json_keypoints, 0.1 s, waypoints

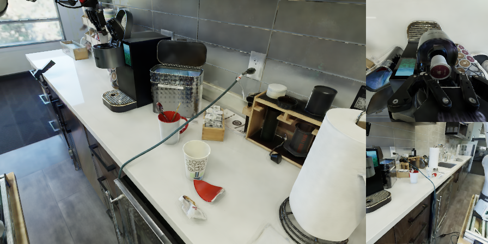R 595 460 360, 25 2 -97, -5 100 1, 49. Camera 233 -585 548, 53 65 -54, 78 -62 2
{"arm": {"points": [564.7, 458.2, 475.6, 596.9, 425.7, 359.4, 593.6, 494.8, 359.7]}}

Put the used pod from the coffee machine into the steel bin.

{"arm": {"points": [558.2, 462.5, 486.6, 589.3, 448.2, 370.6, 587.9, 477.7, 370.4]}}
